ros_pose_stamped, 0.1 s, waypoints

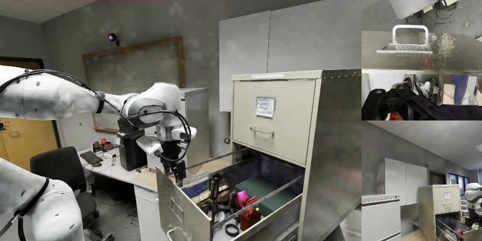R 291 -220 409, 2 0 -100, 44 90 1, 87. Camera -155 -573 764, 80 55 -23, 56 -83 -5
pose: {position: {x: 0.2910, y: -0.2200, z: 0.4087}, orientation: {x: 0.224, y: 0.975, z: 0.003, w: 0.009}}
gripper: {position: 0.0873}

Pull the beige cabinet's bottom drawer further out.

pose: {position: {x: 0.2368, y: -0.1924, z: 0.4067}, orientation: {x: 0.220, y: 0.975, z: 0.000, w: 0.000}}
gripper: {position: 0.0875}
